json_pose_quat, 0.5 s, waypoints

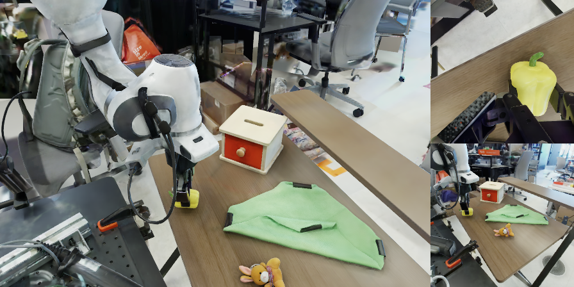R 460 142 32, 1 1 -100, 53 85 2, 40. Camera 265 -365 579, 39 71 -59, 88 -48 0
{"arm": {"position": [0.460, 0.142, 0.032], "rotation": [0.004, 0.277, 0.961, 0.007], "gripper": 0.040}}

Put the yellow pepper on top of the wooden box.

{"arm": {"position": [0.468, 0.145, 0.091], "rotation": [-0.004, 0.277, 0.961, 0.003], "gripper": 0.000}}
